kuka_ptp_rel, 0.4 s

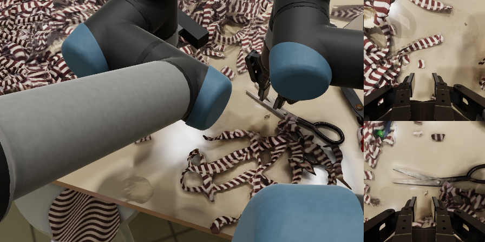R joints -172 -52 81 -119 -90 29, 677 -16 68, 1 0 -100, -36 -93 0, 24. L joints -198 -63 100 -127 -90 12, 617 188 63, 0 0 -100, -50 -87 0, 28. Camera 163 -2 768, 50 16 -85, 31 -95 0

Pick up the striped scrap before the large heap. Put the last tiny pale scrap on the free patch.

R: PTP_REL {A1 0.02, A2 0.31, A3 0.09, A4 -0.40, A5 0.00, A6 0.02}
R: GRIP(24.2)
L: PTP_REL {A1 -0.02, A2 0.28, A3 0.19, A4 -0.61, A5 0.10, A6 0.78}
L: GRIP(27.9)
